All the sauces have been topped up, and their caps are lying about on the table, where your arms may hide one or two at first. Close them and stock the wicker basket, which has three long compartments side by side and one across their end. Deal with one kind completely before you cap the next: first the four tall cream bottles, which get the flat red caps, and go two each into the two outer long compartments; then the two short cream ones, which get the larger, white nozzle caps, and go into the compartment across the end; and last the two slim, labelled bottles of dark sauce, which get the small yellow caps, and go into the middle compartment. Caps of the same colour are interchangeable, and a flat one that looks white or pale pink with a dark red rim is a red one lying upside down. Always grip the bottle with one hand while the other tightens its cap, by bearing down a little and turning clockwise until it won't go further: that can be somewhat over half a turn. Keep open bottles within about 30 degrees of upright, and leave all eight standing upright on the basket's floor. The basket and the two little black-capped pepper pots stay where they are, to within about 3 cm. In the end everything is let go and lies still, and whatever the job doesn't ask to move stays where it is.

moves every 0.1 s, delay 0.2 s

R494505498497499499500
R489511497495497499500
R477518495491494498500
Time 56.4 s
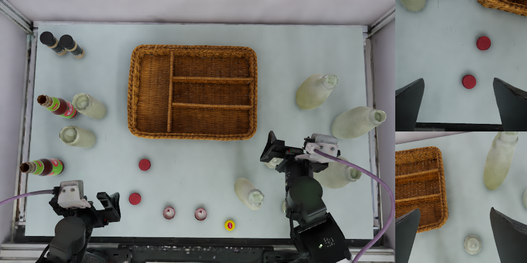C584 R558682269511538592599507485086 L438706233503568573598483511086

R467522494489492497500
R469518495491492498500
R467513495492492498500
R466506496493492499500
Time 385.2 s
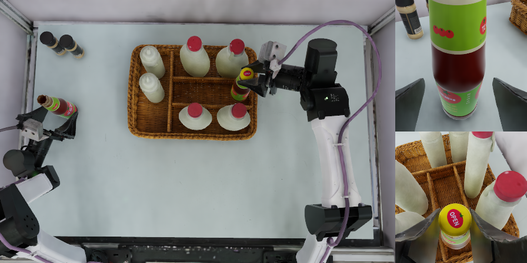C584 R529694309409531526528502596033 L399733298536501593593500464085

R498508498506498502490 L502504502
R498504499506498502490 L503503501
R498500499506498502490 L503502501
R498497498506498502490 L503502501
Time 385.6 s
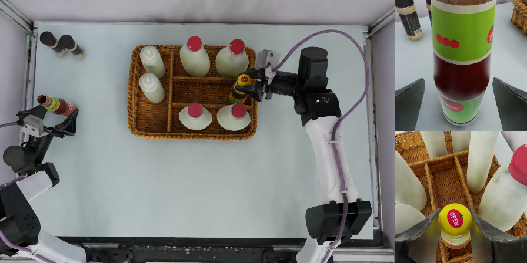C584 R529705308409531526528503596033 L398734299536502593593499464085

R498497498505499502490 L503502501
R498500498503499502490 L502501501
R498502498
R498505498
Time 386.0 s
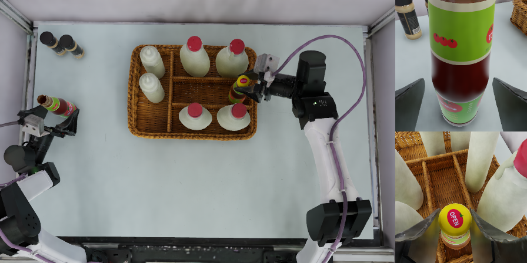C584 R529705308408529527528499596033 L399734299536502593593498464085

R499508497
R499511496
R499511497497499500490
R500511497496499500490
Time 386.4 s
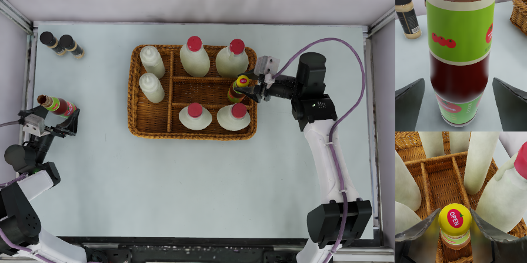C584 R528705308408527528528497596033 L399734299536502593593498464085

R500511497496499499490
R500511497496499499490
R500510497496499499490
R499511497496499499490
R500510498496500499490
R500510498496500499490
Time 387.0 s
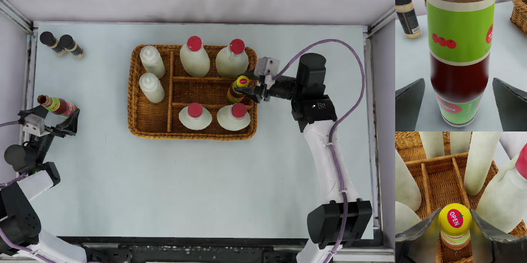C584 R528705308407527527527496596033 L399734299536502593593498464085

R500510499495500499490
R500510499495501499490
R500510499495501500490
R500509501496501500490
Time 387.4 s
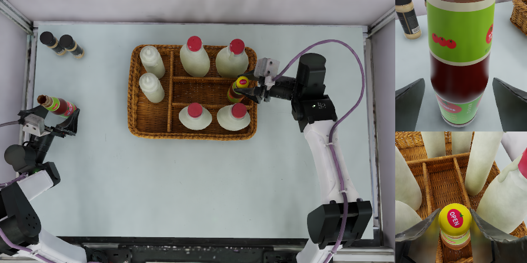C584 R528705307407527526526496596033 L399734299536502593593498464085

R500509501496501500490
R500509501497501500490
R500509501497501500490
R500509500497501500490
R500509500497501500490
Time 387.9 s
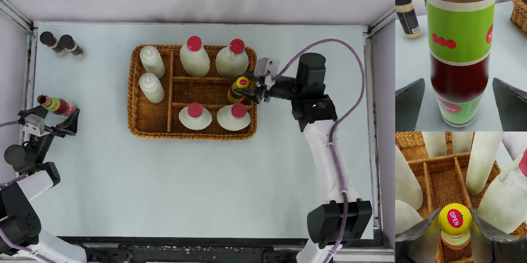C584 R528705307407527526526496596033 L399734299536502593593498464085

R500508500
R500508500
R501508499
R500508499
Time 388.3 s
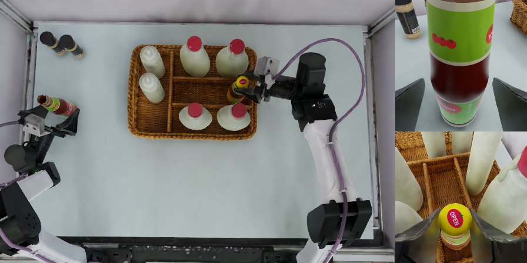C584 R528705308407527526527497596033 L399734299536502593593498464085

R500508499
R500508499
R501508499
R501508499
R500508499
R500508499
R501507499498500499523 L500500500500500500460
R501507499498500499523 L500500500500500500460
R501507499499500499519 L500500500500500500462
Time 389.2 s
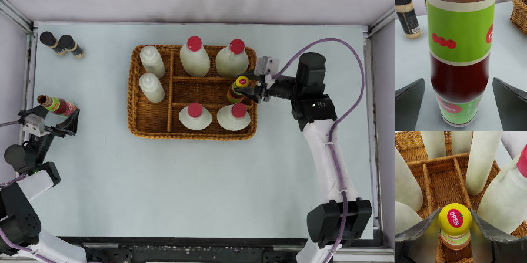C584 R528705308407527526527498596034 L399734299536502593593498464074

R500491500504500500500 L499500500500499500483
R500473502509500501500 L500500500500499500483
R499471503509499501500 L500500500500499500483
R499471502509499501500
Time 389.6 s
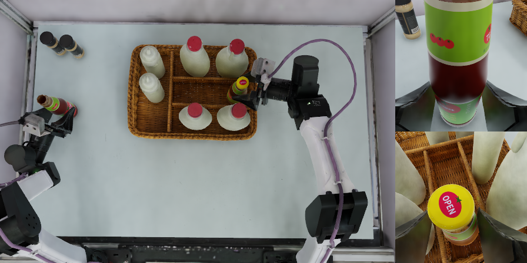C584 R528715307408531524528506596054 L399734299536502593593498464053

R504470496506498501500 L500496499498499499490
R510470491504497501500 L500493498496500498490
R521468491503498500500 L501477498497500498490
R530468492502499499500 L501461498497500498490
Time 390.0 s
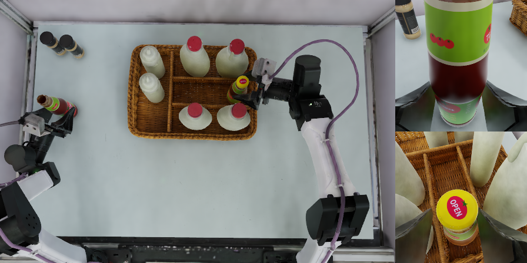C584 R529710306408530525527502596054 L399734299536503593593498464053

R541478489502502494500 L504447498500502499490
R546487482502503490500 L507433499506504502490
R534495482501502491500 L506435501510504505490
R530505476500502488500 L514439499512508505490
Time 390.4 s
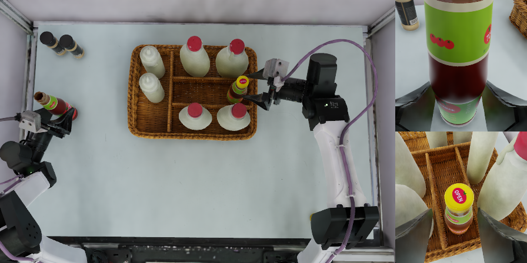C584 R538703304410533527528497596054 L399731298535511593593488466053

R528516471498502486500 L523445496512511504490
R533525464495503483500 L531448493512514504490
R529523472495503487500 L528449493513513504490
R529523471495502486500 L535447488514515504490
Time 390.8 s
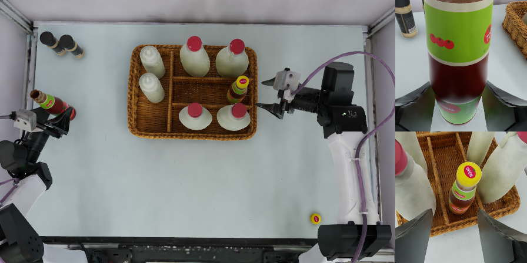C584 R546702295415544529528490596054 L403725297539510592592488463053

R527526468495501485500 L539448483513516503490
R529531460493501483500 L547449479513518503490
R525526466494501486500 L542451482512517503490
R526523466494501486500 L543452481513517503490
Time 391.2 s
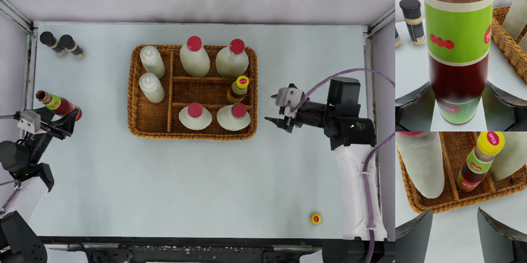C584 R551706287421554529527488596054 L410720295546508588589488455053

R526525465494500485500 L543455479512517502490
R528530458492500484500 L546457476511517502490
R524526464493500486500 L541459478511515502490
R525524464493500486500 L541458478511516502490
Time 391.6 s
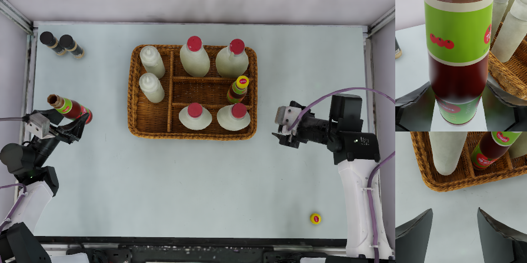C584 R556710277429565527524486596054 L421715291556506583582488445053

R526524463493499485500 L541460476511515502490
R528528457491499484500 L545463474510516501490
R525525464492499486500 L540466476510515501490
R525524463492499486500 L541467475510515501490
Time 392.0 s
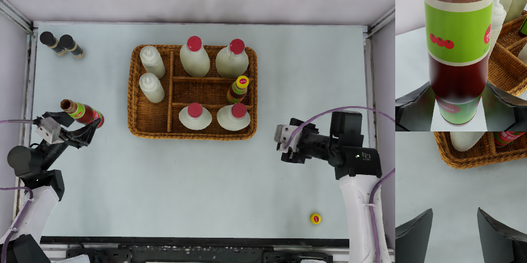C584 R562714267438574525520485597054 L432710287565504576576489436053

R526525462492499485500 L540469475510515501490
R529528455490499484500 L544469472510515501490
R525523462491499487500 L538470475511514501490
R526522462491499486500 L538471474511514501490
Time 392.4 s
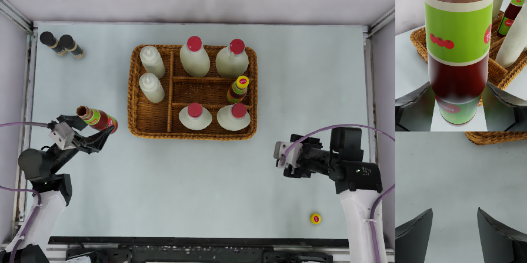C584 R567719257448582522516484597054 L443707282573502568568489428053

R527524460490499485500 L538474473510514501490
R529527454489498484500 L542475471510515501490
R525522462491499486500 L536474474511514501490
R526521461490499486500 L535476474511513500490
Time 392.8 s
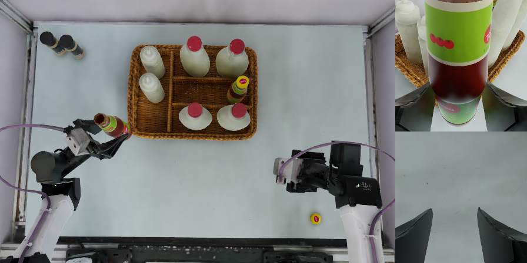C584 R573723247458589518511485598054 L455706277580502559559489420053

R527522459490498485500 L535479474510513500490
R529525453488498484500 L541480471510514500490
R525522459489498486500 L535477475511512500490
R525520459489498486500 L533477475512512499490
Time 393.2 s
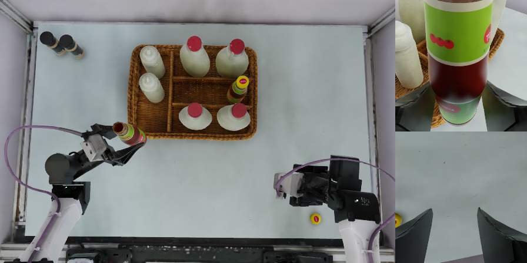C584 R579727237470594515507486599054 L466706271587502549549489414053

R526521457489498486500 L532479475512511499490
R528523450488499485500 L537482473511512499490
R524519458488499488500 L531481477512511499490
R521517461489499488500 L530481478512510499490
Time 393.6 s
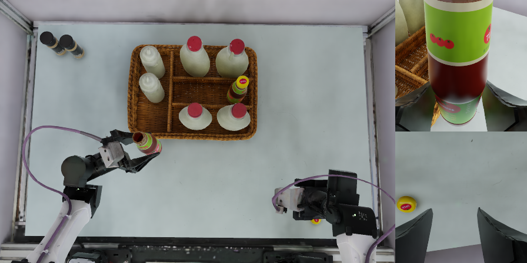C584 R585731227482598512503488599054 L477707264592502538538488408053

R519517463488499489500 L530484478512510498490
R520520458488499489500 L535486476512511498490
R517516465489500491500 L530487478512510498490
R514513470489501493500 L530490479511510498490
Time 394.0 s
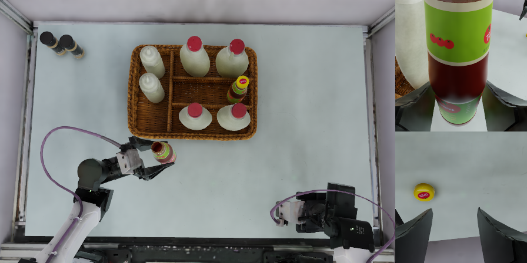C584 R591734218494599509500491600054 L489707256596503526526489404053

R510511475489501495500 L529491480511510498490
R509513474489501496500 L535492478512511498490
R508512475490501496500 L530489480512510497490
R506509479490501497500 L530487481513510496490
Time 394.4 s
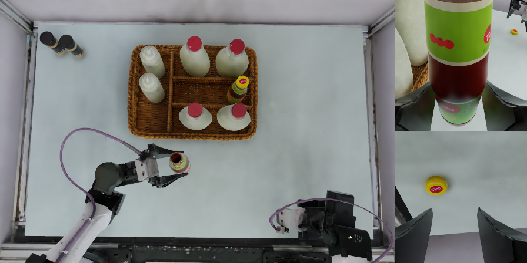C584 R593736214498600507499493600054 L498711251598505518518487403053

R505507483491501498500 L530484484514510495490
R504507485490501499500 L535484481514511495490
R503507485490501500500 L531481484514511494490
R503507485490502500500 L532477485515511493490
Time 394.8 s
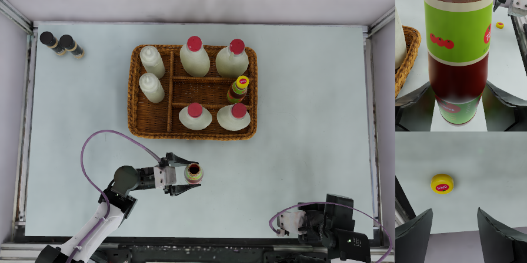C584 R594736213500600507499493600054 L507716243599508507509485402053

R502506486492501500500 L533476487515511492490
R501505489494501500500 L538477483515512491490
R500503493496500500500 L534476484514511491490
R500501497 L533477483514512491490
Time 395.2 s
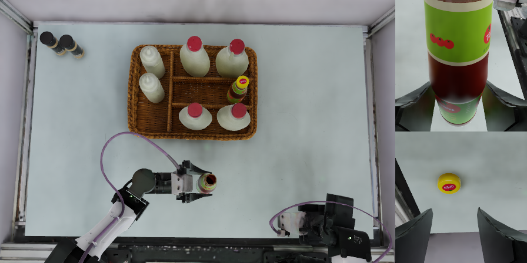C584 R594738209500600500500500600054 L517720235599510495497484401053

L531475487514511490490
L531474488514511490490
L529475487513510490490
L522474490513508489490
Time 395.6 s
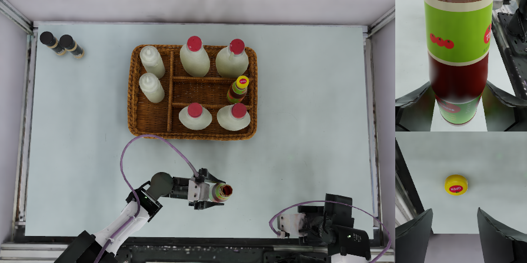C584 R594738209501600499500501600054 L525723229598511485487484402053

L519472494513507489490
L518470497513506488490
L518468498514506487490
L517467497514506487490
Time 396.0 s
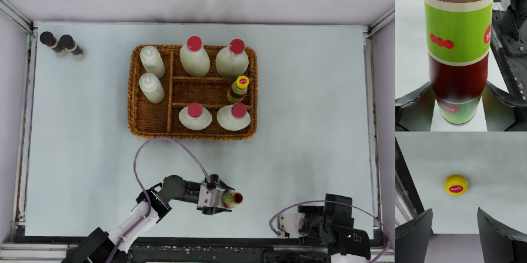C584 R594738209501600498500502600054 L529725226598511481483484403053

L516468497514506487490
L515467497513506487490
L516467498513506486490
L514467498513506486490
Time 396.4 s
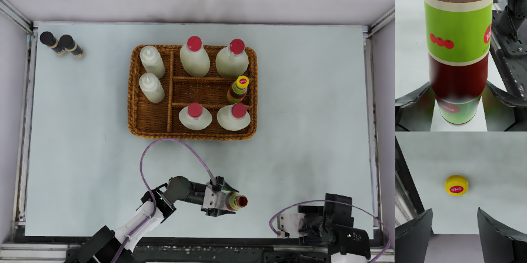C584 R594738209500600498500502600054 L532726224597511478480485403053

L511466499513505487490
L509465500512505487490
L508464501512504487490
L507464501512504487490
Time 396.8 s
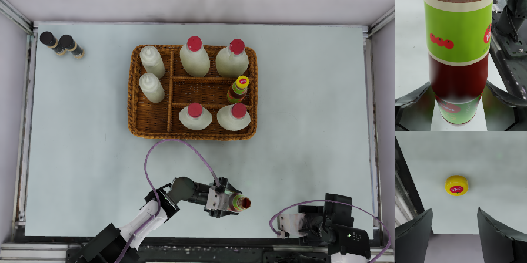C584 R594738209500600498500502600054 L534726223597510477478486403053

L507465500512504488490
L506468500511504488490
L504472499509504490490
L502478498507503492490
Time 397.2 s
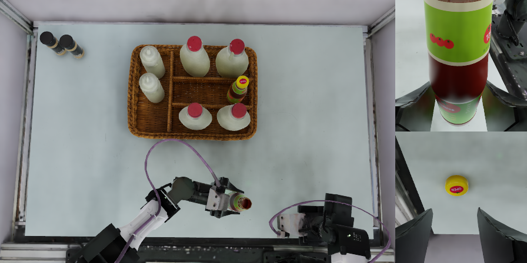C584 R594738209500600498500502600054 L535723224597507476477491403053

L500485499505501495490
L500490500503500497490
L500493500
L500497501
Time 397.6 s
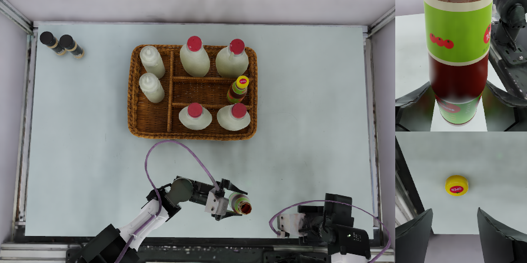C584 R594738209500600498500502600054 L536719224596502473473498404053

L500500501
L499503501
L500503501
L500503501
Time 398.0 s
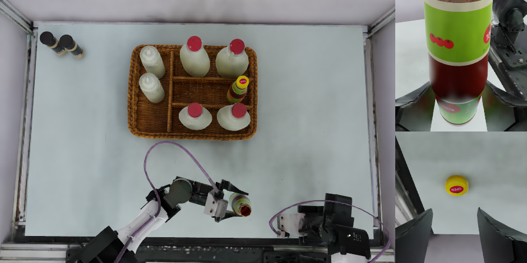C584 R594738209501600498500502600054 L536717223596501473473500404053

L499503501
L499503501
L499503501
L499503501
L499503500
R499504503502501500500 L499503500
R498508506503501500500 L499503500
R498515505 L499502500
R496521500 L499502500
R496525495
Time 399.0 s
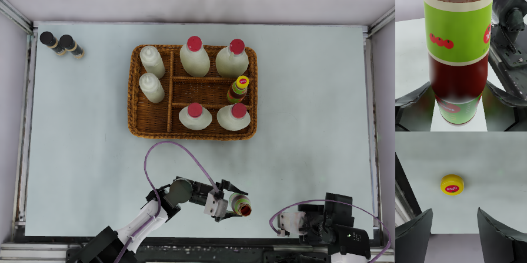C584 R595738211501600502500498600054 L536717223596501473473500404053

R495523493497501501500
R496520494
R496518494
R496517492
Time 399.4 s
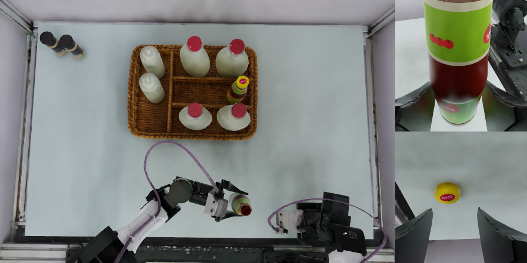C584 R595743211501600502500498600054 L536717224596501473473499404053

R496516491497501501500
R496517490496501501500
R495516490496501501500
R495513490496501501500
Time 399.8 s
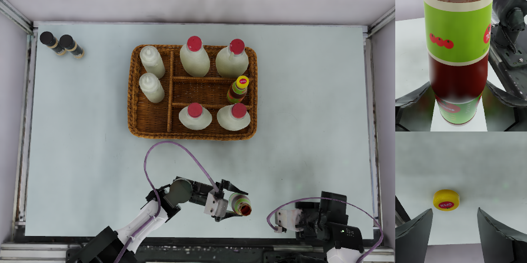C584 R595746211501600502500498600054 L536717223596501473473499404053

R496510491497501501500
R496508491497501501500
R496508490497501501500
R496508490497501501500
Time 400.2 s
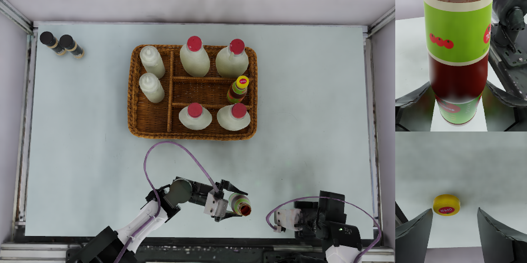C584 R594747211501600502500498600054 L536718223596501473473499404053

R497507491497500501500
R498504495
R499502498
hold
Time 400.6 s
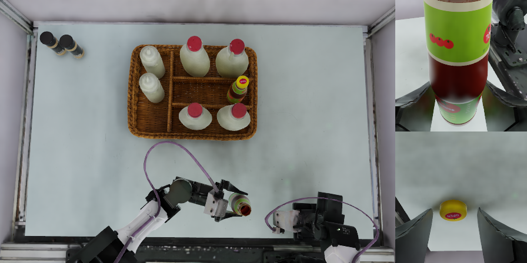C584 R594749209501600500500500600054 L536718223596501473473499404053

hold
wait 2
R500500499500500500466 L501503501
R500500500500500500466 L502507502501500499490
R499493495498500500476 L503520503500500500490
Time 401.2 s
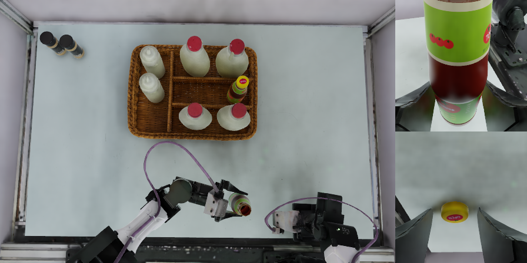C584 R594749209500600499500501600045 L536718223596501473473499404053

R498487491496500501490 L505534505499500501490
R493475495497496501490 L504547504498500503490
R488464502499492501490 L503553503497500504490
R481457513502487501490 L502541502498500503490
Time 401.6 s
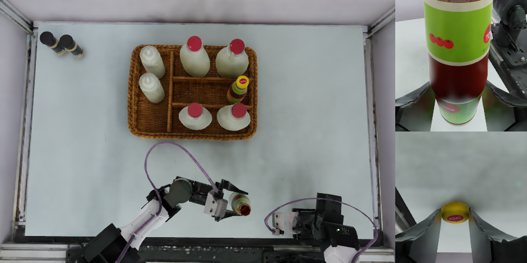C584 R593748206500600496499504600032 L536723224596502473473499404053

R477456515502485501490 L502528502
R477461512501486501490 L502520502
R476462510501486501490 L502514502
R475462511502485501490 L501513502
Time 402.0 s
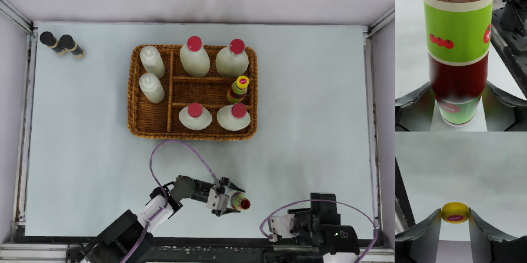C584 R586737212499600500482500598032 L536732224596504474474495404053

R474462511502485501490 L501510501
R473461512502485501490 L501509501
R472462511502485501490 L501510501
R472461511502485501490 L501511501
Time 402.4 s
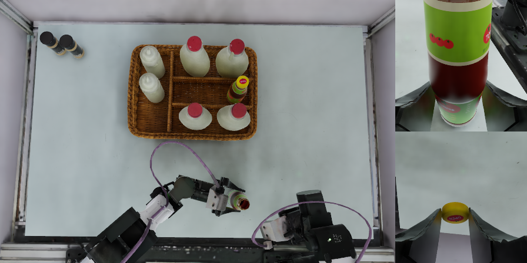C584 R576726218498600503462496593032 L536733224597503474474496403053

R471461511503485501490 L501510501
R470461510503485500490 L501506501
R469462510504484500490 L501502501
R480472506503489500490 L501502501
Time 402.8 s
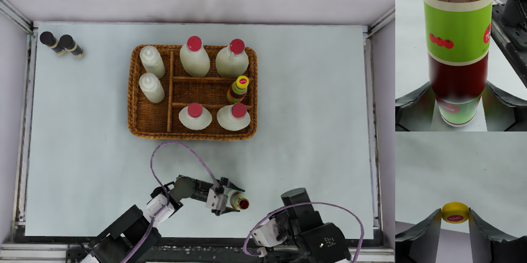C584 R567717222496600506448493585032 L536735224596503474474497403053

R482471506503490500490 L501502501
R480469506503489499490
R472463510505485500490
R478470508505488500490
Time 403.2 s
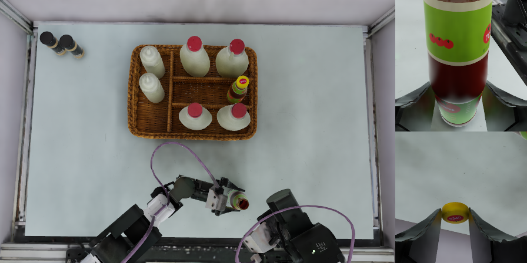C584 R559710224494600507438491578032 L536735224597503474474497403053

R480471507505488499490
R479470507505487499490
R472465510506484499490
R478471509506487499490
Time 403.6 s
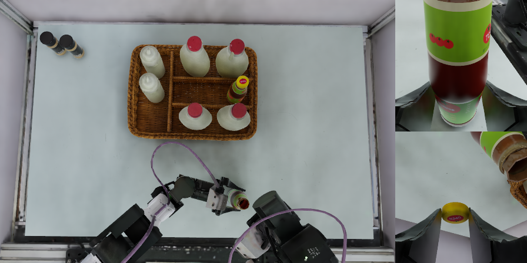C584 R550703226492599509428488569032 L537735225597503474474498403053

R483474507506489499490 L499501499
R486477506506491499490 L499501499
R486476506506491500490 L499501498
R487478507506492500490 L499501498
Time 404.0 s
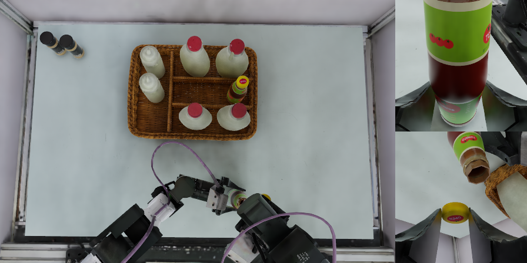C584 R542697227490599511421485559032 L537735225596503474474497403053

R490480507505493499490 L499501498
R494483506504495499490
R495484506504495499490
R496486505505496500490
